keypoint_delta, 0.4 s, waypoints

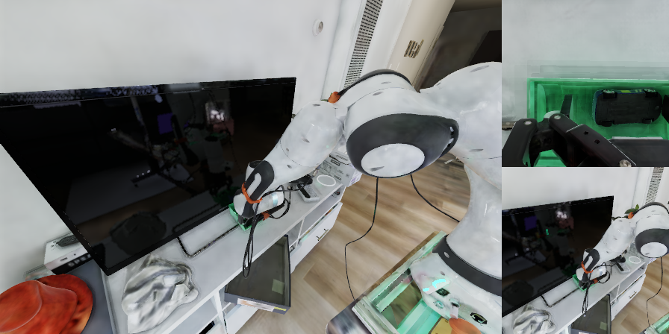R 17 668 556, -4 100 7, -80 1 -60, 86. Camera 684, 1 54 84, 100 -2 0

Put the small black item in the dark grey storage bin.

R500503503454501467540499530
